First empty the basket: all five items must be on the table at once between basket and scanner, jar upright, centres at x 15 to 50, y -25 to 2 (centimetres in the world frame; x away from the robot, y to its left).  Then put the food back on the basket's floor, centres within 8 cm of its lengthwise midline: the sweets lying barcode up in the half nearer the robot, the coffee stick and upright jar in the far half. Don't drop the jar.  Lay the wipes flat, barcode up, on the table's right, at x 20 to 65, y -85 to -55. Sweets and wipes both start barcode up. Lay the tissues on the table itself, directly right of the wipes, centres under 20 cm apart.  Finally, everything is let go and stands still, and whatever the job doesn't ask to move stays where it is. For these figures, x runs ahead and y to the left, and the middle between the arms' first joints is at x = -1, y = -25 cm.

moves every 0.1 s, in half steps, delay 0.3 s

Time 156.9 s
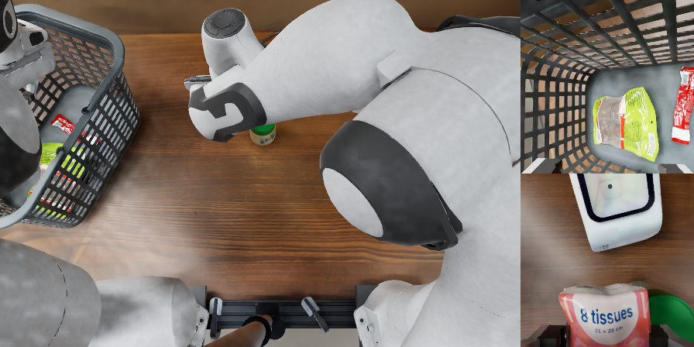C570 R492692364501600501600499503049e544566291 L382658345481588457537547580059e441552276

R599484485
R582484485
R585486484 L510490500500502500519
R588486484 L519480501501506498519
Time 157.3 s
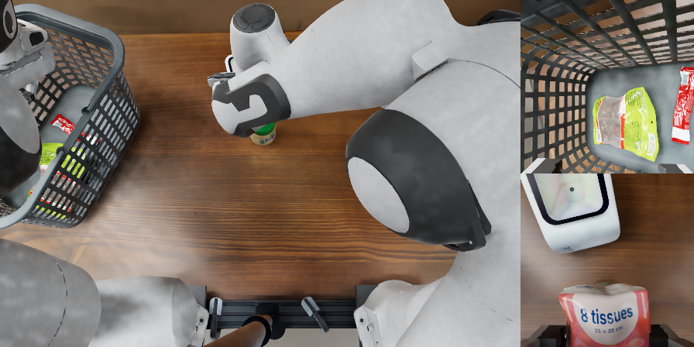C570 R504691365502600501600498504049e549563290 L382658345481588457537547580059e441552276

R596490485 L529472504502510497510
R579490485 L530470502501510496500
R582490485 L549458500503516492500
R585492484 L566448498503520490500
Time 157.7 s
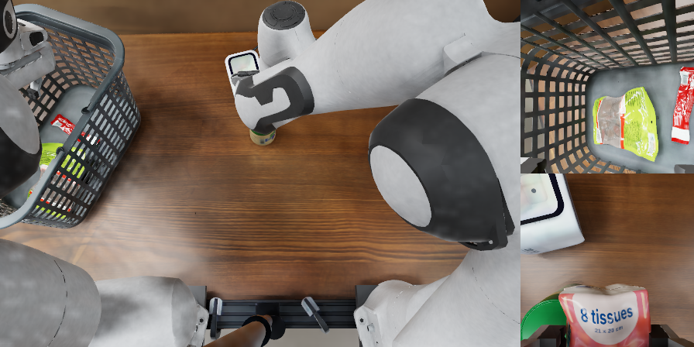C570 R516691366502600501600498504049e553561290 L383658346481589458537547580079e441551275

R594494486 L580440495502526487500
R578492484 L569446490499522487500
R579494485 L575448487500524486500
R582496485 L581452486500526486500
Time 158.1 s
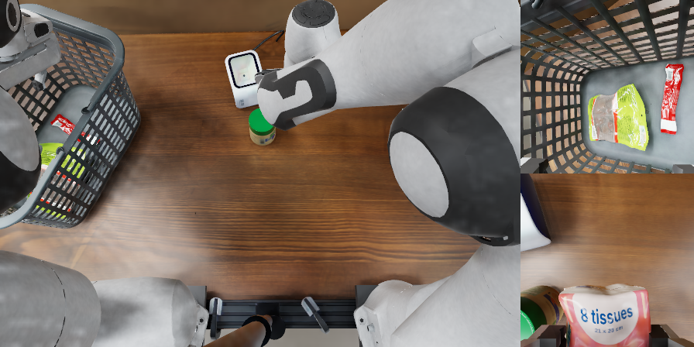C570 R528692367502600500600498504049e557560290 L388654348480590462542543580077e442550272

R591498486 L591452489502528484500
R575496485 L575460487499524487500
R576496486 L581466486500522490500
R579496485 L585472487500522490500
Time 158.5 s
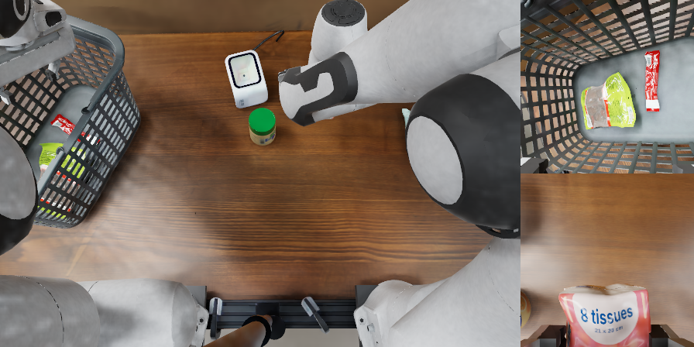C570 R540693368502600500600498504049e561559290 L397648350481592466552539576077e444548266

R589498485 L597474488498522489500
R572496485 L578478487497518490500
R575498485 L580484488499520492500
R578500484 L584490489500522490500
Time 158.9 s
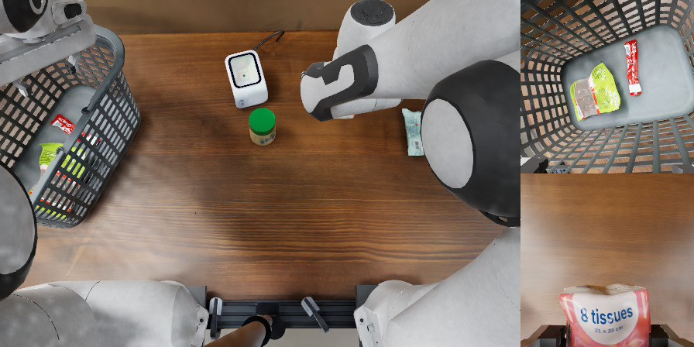C570 R552694369502600500600498504049e564559291 L408644351482594470561534572077e446547260

R586502486 L594496489501524488500
R569502486 L577496489500520490500
R572504485 L577506491501522491500
R575508487 L578514494503526490500
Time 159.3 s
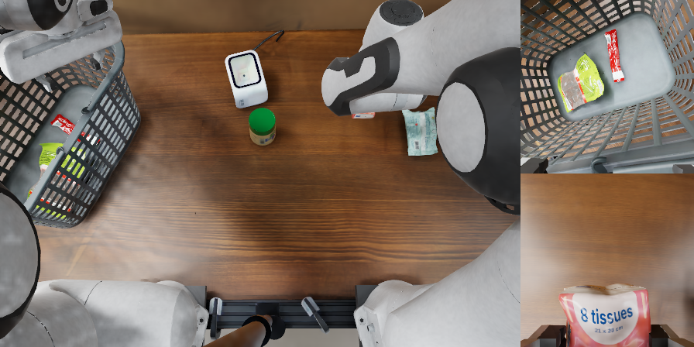C570 R562695370502600500600498504049e567559292 L419643352484595472566531568077e447547258

R585510487 L587522498505528486500
R568510487 L570518496505524489500
R573514488 L571522497505524489500
R574516489 L574526496505526489500
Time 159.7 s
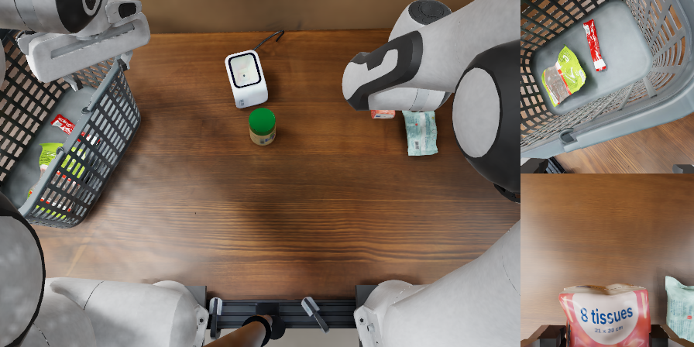C570 R576695370501600500600499504049e571559293 L432644353486596475574527561077e448547256

R585518492 L583532498505528489500
R569516493 L567526496504524491500
R572516495 L568532497504524491500
R574518496 L570538501503524490500
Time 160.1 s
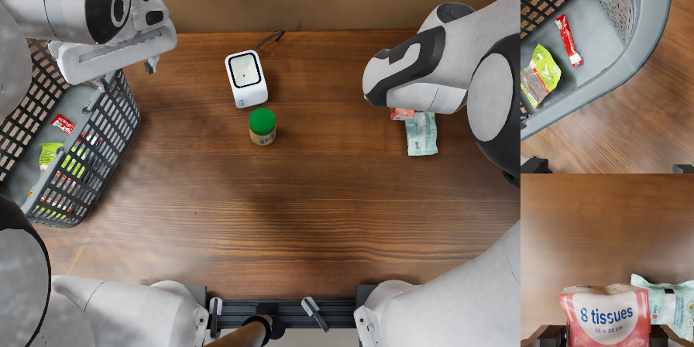C570 R587697369501600500600499504049e575560294 L443648354489597479581521555077e449547257

R584520496 L580546505503526490500
R567518496 L564540504501522491500
R572520495 L567544506502522494500
R573522493 L570546506503522492500
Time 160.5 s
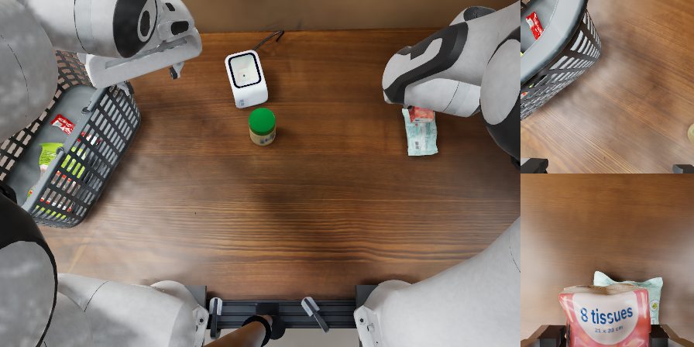C570 R599698369501600500600499504049e579561296 L453652355491598483587516547077e450547257

R583524493 L579552507501524491500
R565520495 L564542504500520493500
R567522492 L565546505500520493500
R570526488500498503500 L570550506503522492500
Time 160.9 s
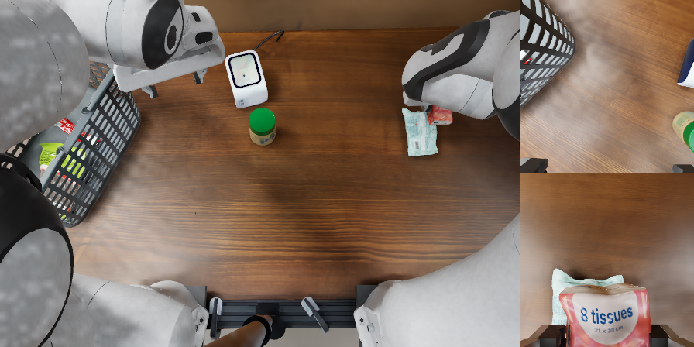C570 R611701368501600500600499504049e583563298 L463658356494599485591512541077e452547261

R578528487 L579556507503522492500
R561524490 L564546504500520493500
R553526488 L566548503500520493500
R541528487 L569550507500520493500
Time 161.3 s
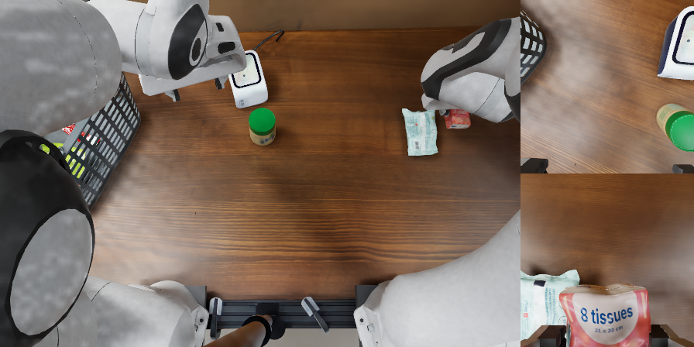C570 R622703367502600499600498504049e588565301 L472665358496599488594508534077e455548266

R539530486 L578556511503520492500
R527526490 L565544509502518494500
R516530494 L566548510499518494500
R505532496 L564546514499518494500
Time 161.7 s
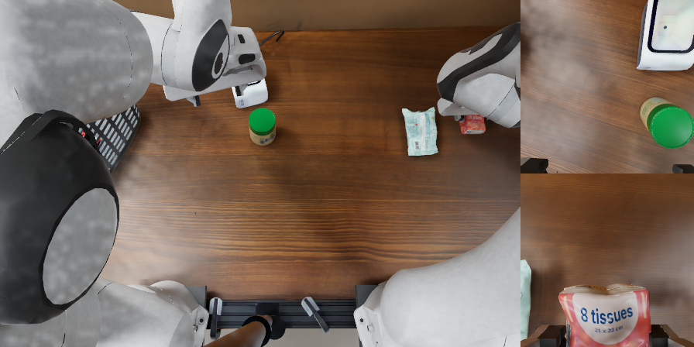C570 R632707365502600499600498503049e592568303 L482672358499599489596504528077e458550271

R498532499 L563544515500518493500
R498532499 L561542514502516494500
R498526499 L551534512501514496500
R498524499 L545528510500514497500
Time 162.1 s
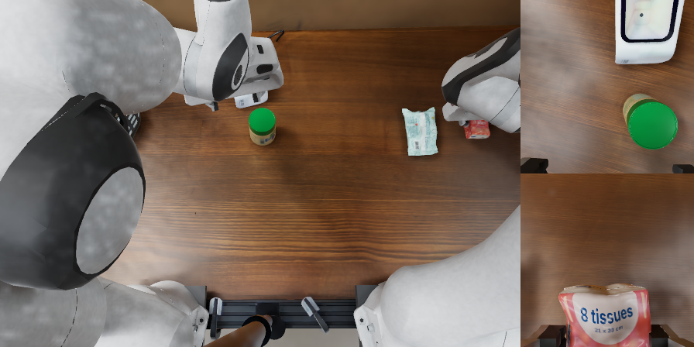C570 R635710364502600499600498503049e595570305 L489677358500600490597502523077e460551276

R498522499 L537524509500512497500
R497522500 L535520510500512497500
R497520500 L531518508500512497500
R497520500 L533518506498512496500
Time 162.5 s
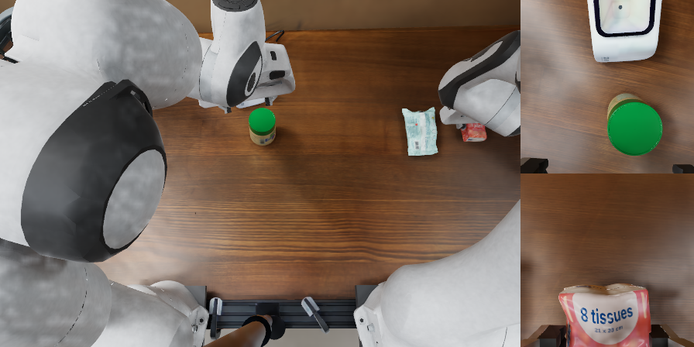C570 R635714363502600499600498504049e596573307 L496683359502600491598500519077e463554282

R497518500 L531518505498510496500
R498518499 L531518505501510496500
R498516499 L528516505500510497500
R498512499 L524512505500510497500
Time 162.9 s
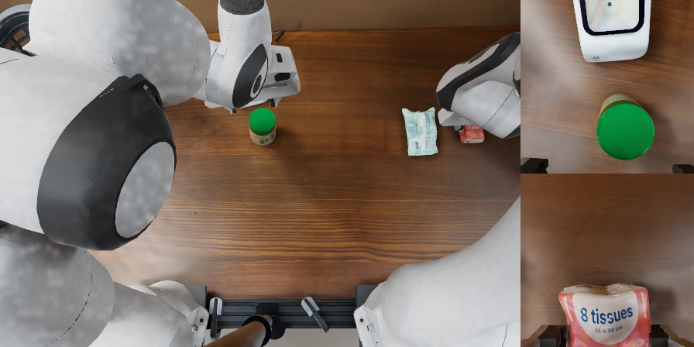C570 R635716364502600499600498504049e596574308 L498685360502600492598500518077e465555284

R496508499 L519508504500510497500
R496504499 L517504504500508497500
R496502499 L516504502500508497500
R496502499 L516504502498508499500
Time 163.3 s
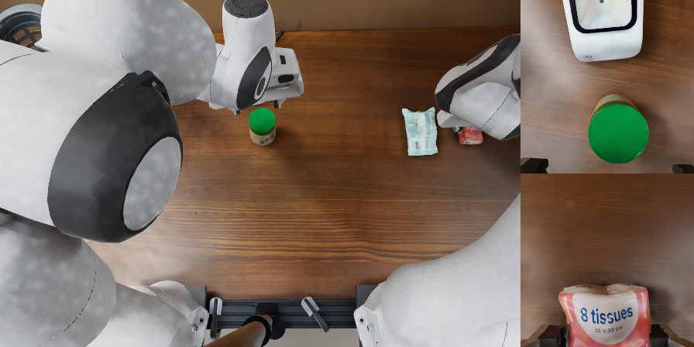C570 R636718364502600499600498504049e597576309 L500686360503600492599499516077e466556285

R496502499 L513504502498506499500
L509504501
L504502501
hold
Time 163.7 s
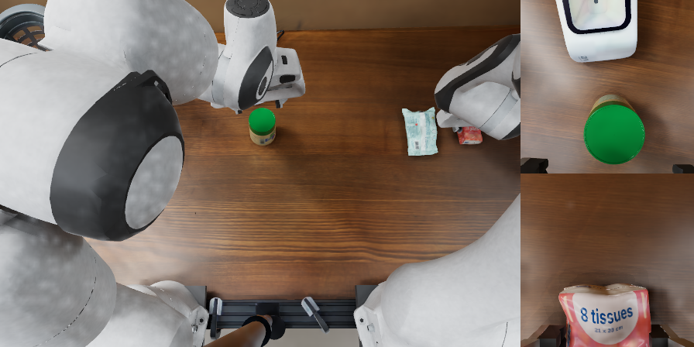C570 R635719364502600499600498504049e598576309 L502687361503600492599498514077e466556286

hold
hold
hold
hold
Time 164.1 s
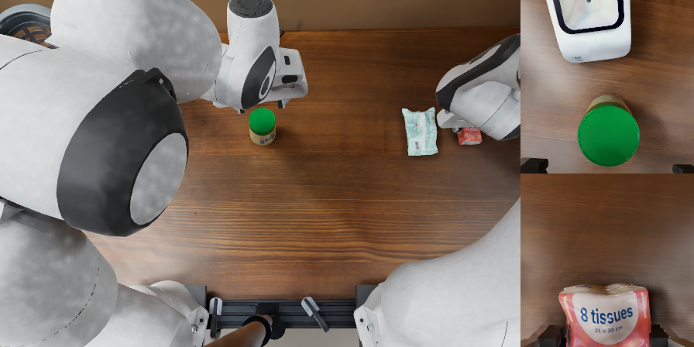C570 R635719364500600500600500505049e599576309 L503687361503600492599498513077e466557286

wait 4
R501500498500502500517
R501500498500502500517
R501500498500502500510
hold
hold
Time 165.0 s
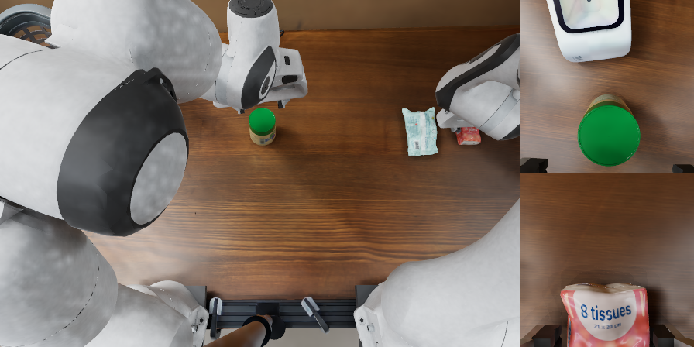C570 R635719364500600500600500504061e599576309 L503687361503600491599498513077e466557287

hold
hold
hold
R500480497 L500518500
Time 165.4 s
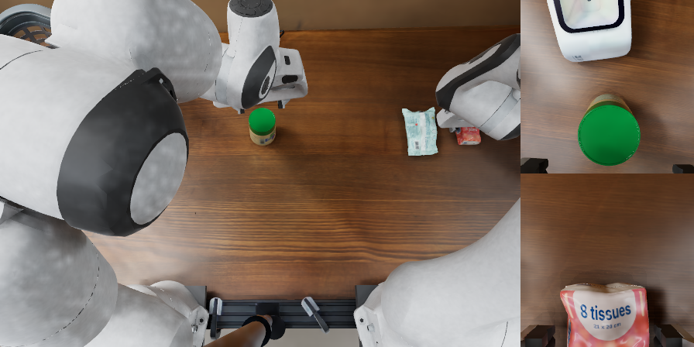C570 R635719364500600500600500504063e598575309 L503687361503600491599498513077e466557287

R500460497 L500538500
R496432495 L502558501
R488406489 L502574504
R482402484 L504574508
R472394477 L506558509
R466394471 L506538512
R464396467 L507522515
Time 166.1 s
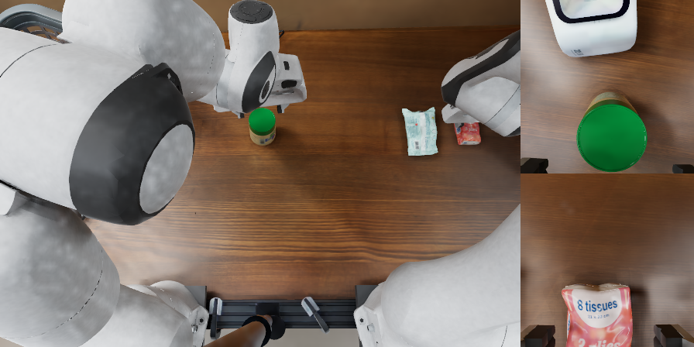C570 R636712365501600502600499503063e597572306 L502692360503599489599499513077e467558289

R462394463 L508520513507502497500
R463394462 L506524512507502497500
R463396462 L504530505
R466396461 L503532502
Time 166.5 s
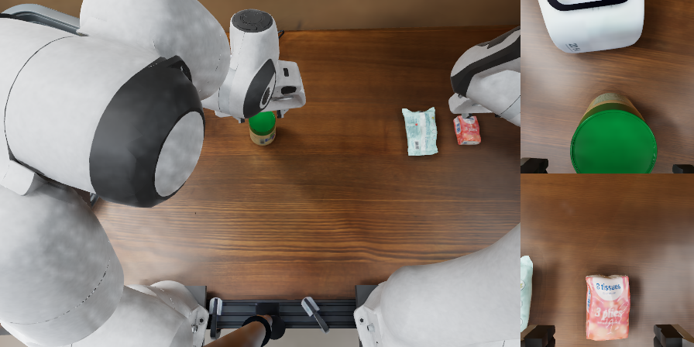C570 R634699364501600502600499504063e593563297 L502697360503599489599499513077e468561293

R468402462 L503532502
R470412464 L503528502
R473428466 L505524503
R475442470 L505524503
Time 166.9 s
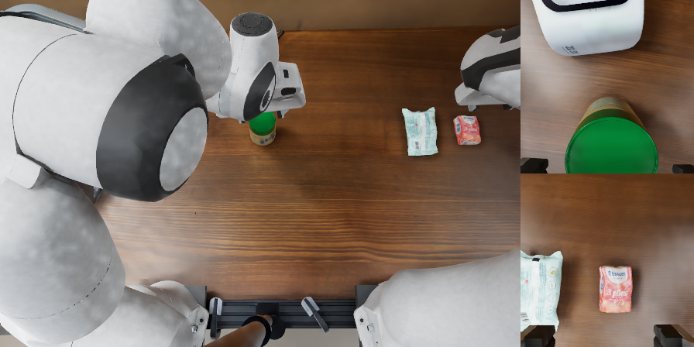C570 R630685361500600502600500504063e589556285 L502699360503599490599498514077e469562294

R478452472 L505522503
R481460474 L505522503
R485464477 L505522503
R486468478 L505522503
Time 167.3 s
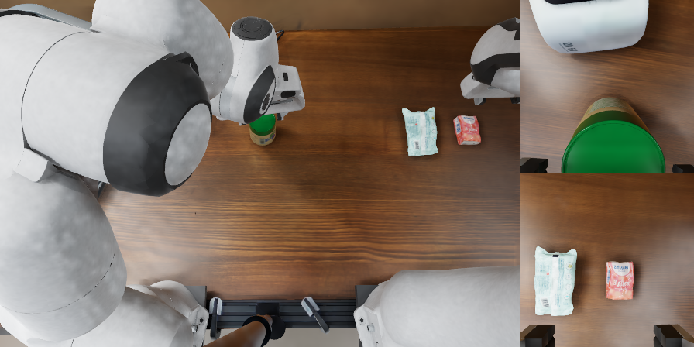C570 R628675359500600502600500504063e587552275 L502701360503599490599498514077e469563295

R488474479 L505520503
R490480480 L505522503
R491486481 L506526502
R491490481 L506528502
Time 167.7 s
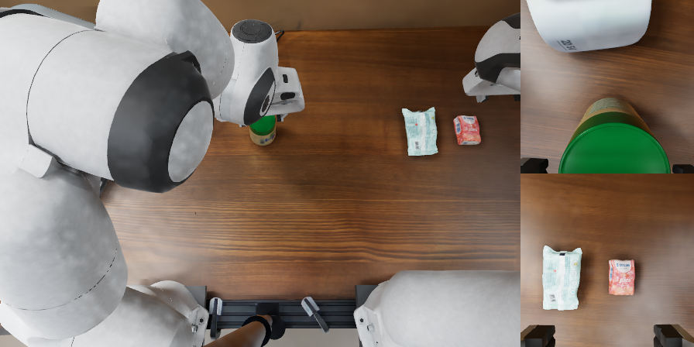C570 R627671358500600502600500504063e586551271 L502702360503599490599498514077e470564296

R493492483 L506524502
R492492484 L507520505
R492492487 L507514505
R494492491 L507512505
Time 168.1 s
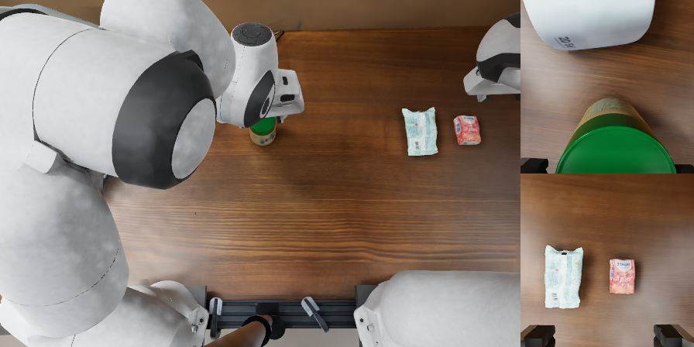C570 R626670358500600502600500504063e585550270 L502704360503599490599498514077e470564297

R496496495 L507512505503502500495
L505512503503502500495
L505512503503502500491
L502508501500502500491
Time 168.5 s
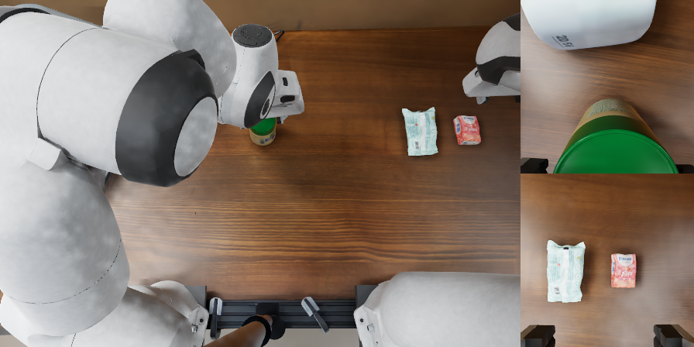C570 R625669356500600500600500504063e585550268 L502705360503599490599498514077e470565298

L499504502500502500495
L500504500500500500491
L500504500500500500495
L500504500500500500495
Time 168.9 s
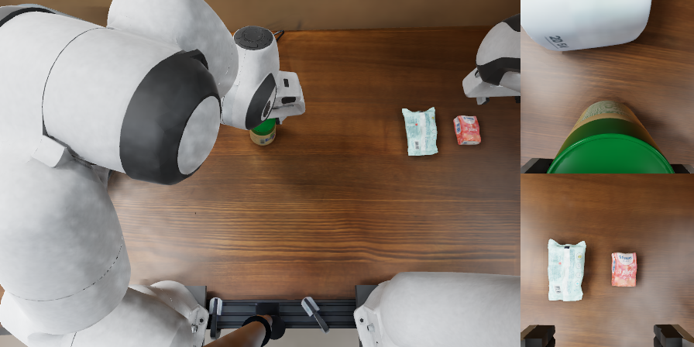C570 R625669355500600500600500504063e585550267 L503706360504600491599498513066e471566298

L500504500500500500495
L500504500500500500506
hold
hold
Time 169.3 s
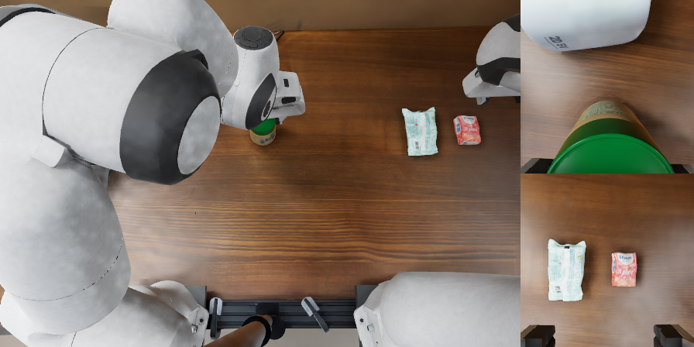C570 R625669355500600500600500504063e585550268 L503706360504600491599498513066e471566298

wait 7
R502498504
R502498504
L500484500
L500464500
L497440500
L493416500
L472384497
L453356494
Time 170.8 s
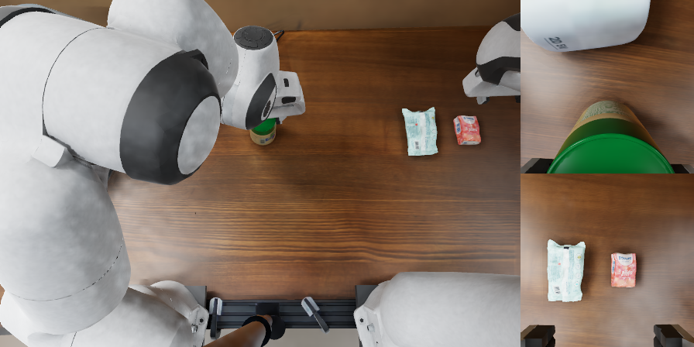C570 R625669356500600500600500504063e585550268 L503705360504600492599497513066e471565298

L428334491
L436366484
L424364475
L419362469496502502500
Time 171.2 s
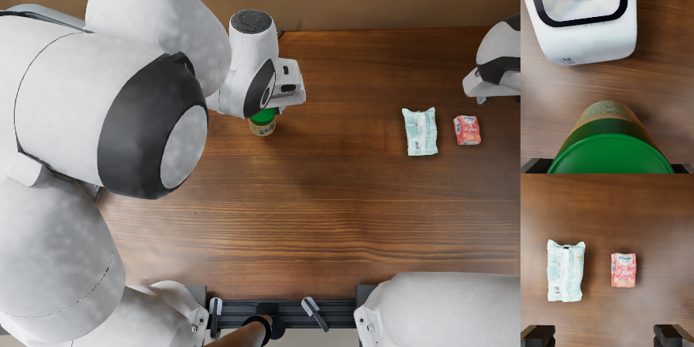C570 R625669356500600500600500504063e585550268 L502695363504600492599497512066e468561293

L409350469
L426378469
L419376469
L413374467
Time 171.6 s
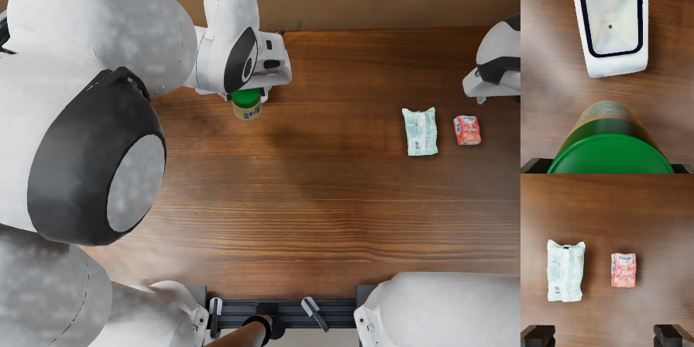C570 R625669356500600500600500504063e585550268 L493679365504600492599497512066e462554282

L397364468496504502500
L417390468
L412384472
L404384473
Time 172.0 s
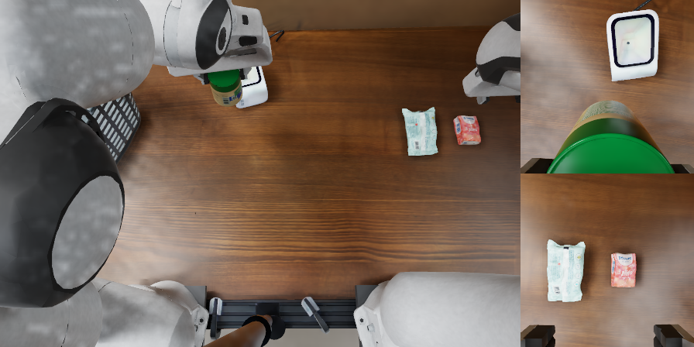C570 R625669356500600500600500504063e585550268 L484665366504600492599497512066e458550273

L387376476
L369374478498504503500
L400404475
L398408474
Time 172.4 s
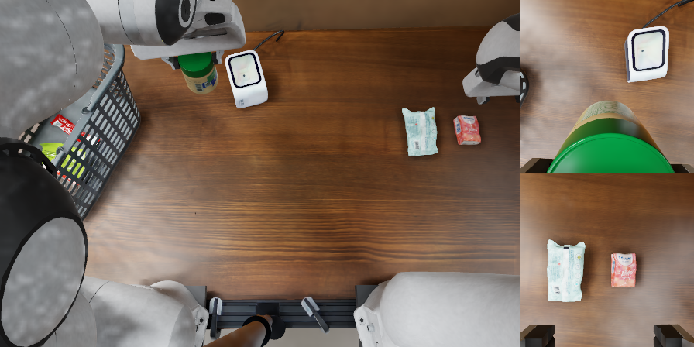C570 R625669356500600500600500504063e585550268 L470650366505600492599496510066e453547263

L407426473498504503500
L403430475497504505500
L400434475496504502500
L421446473496504502500
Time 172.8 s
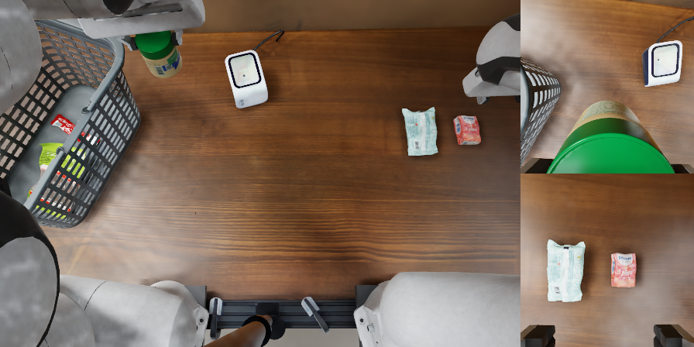C570 R625669356500600500600500504063e585550268 L454637367505600493599496509066e450547257

L421454473496504502500
L417458472495504504500
L407460473495504504500
L423464474495502504500
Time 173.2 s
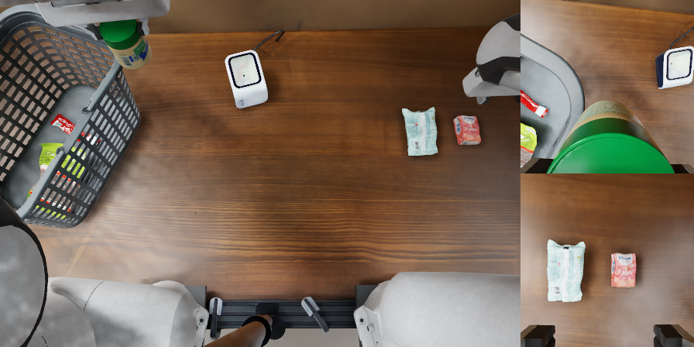C570 R625669356500600500600500504063e585550268 L443632368505600493600496508066e449547256

L419476476496502502500
L416488480494504501500
L407496483493504503500
L423496484493504503500
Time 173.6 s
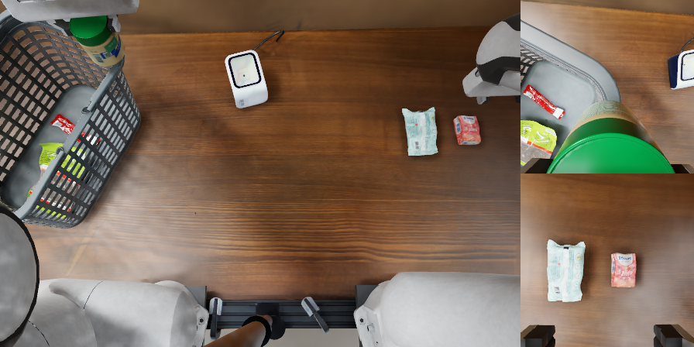C570 R625669356500600500600500504063e585550268 L430629367504600494600497506066e447547256

L425508488493504503500
L427520489496504502500
L420532492
L434524492
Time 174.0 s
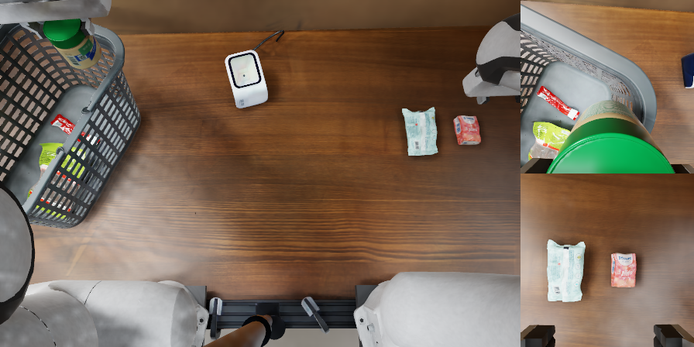C570 R625669356500600500600500504063e585550268 L418631367504600493600496504066e446547258

L441536493
L447544494499502502500
L448556497
L459544495
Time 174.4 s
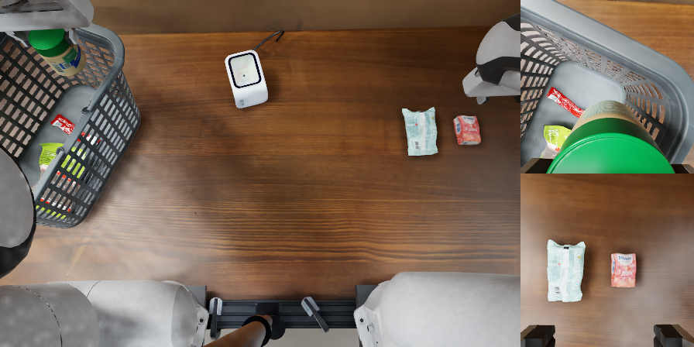C570 R625669356500600500600500504063e585550268 L408637367503600492600497503066e445548264

L466552493
L472558495500502497500
L473568493
L480554490
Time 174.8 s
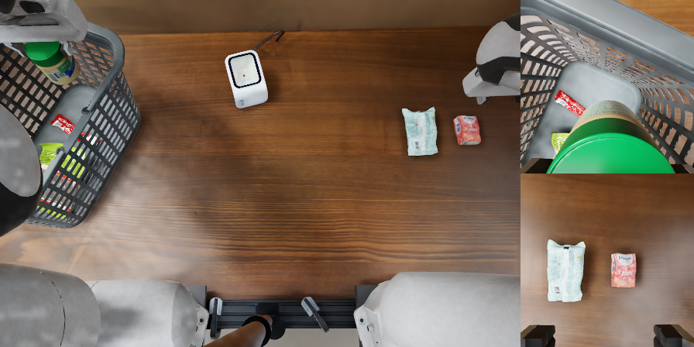C570 R625669356500600500600500504063e585550268 L402646368501600491600499502066e444549270

L483560490
L487564491
L487572491
L491556489
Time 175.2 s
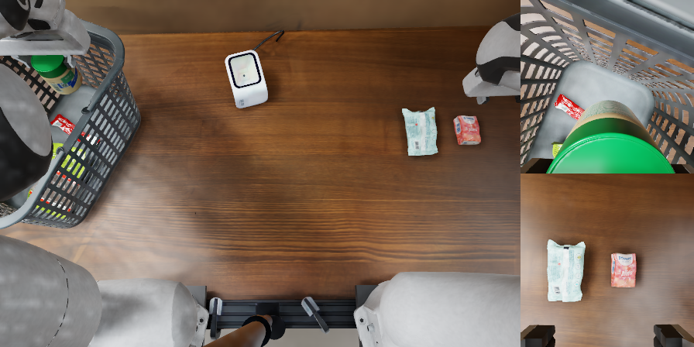C570 R625669356500600500600500504063e585550268 L397657369501599490600499500066e442552277

L493558490
L496562492503500495500
L497570493
L500554493
